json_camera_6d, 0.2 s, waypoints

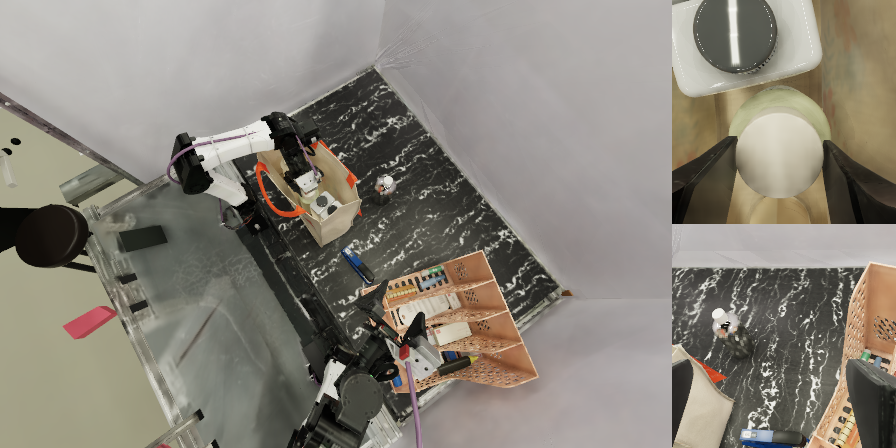R 132 151 567, 64 -71 29, 73 68 7, 91. L -90 -107 943, 35 76 54, -85 50 -16, 47. Camera 1044, 0 -25 -97
{"right": {"position": [0.132, 0.151, 0.567], "rotation": [0.245, -0.168, -0.955, 0.727, 0.684, 0.066], "gripper": 0.091}, "left": {"position": [-0.090, -0.107, 0.943], "rotation": [0.391, 0.408, -0.825, -0.852, 0.500, -0.156], "gripper": 0.047}}

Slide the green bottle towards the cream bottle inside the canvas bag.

{"right": {"position": [0.132, 0.151, 0.566], "rotation": [0.245, -0.167, -0.955, 0.727, 0.684, 0.067], "gripper": 0.091}, "left": {"position": [-0.087, -0.136, 0.940], "rotation": [0.518, 0.316, -0.795, -0.711, 0.675, -0.195], "gripper": 0.002}}
